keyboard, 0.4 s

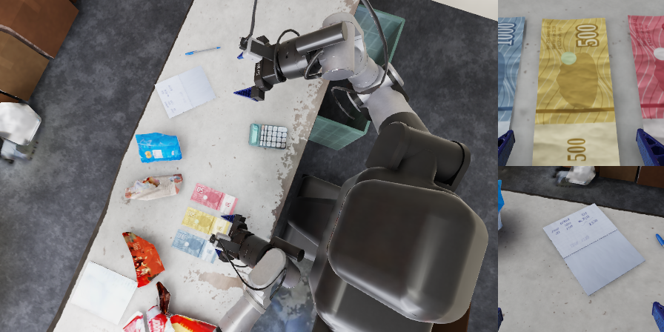R -30 688 332, -81 58 7, 9 0 100, 103. L -105 891 -124, -72 64 28, 36 0 93, 88. Camera 921, 0 99 11, 100 0 0

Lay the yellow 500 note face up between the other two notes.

L> a13 r73 w4 k6 l14
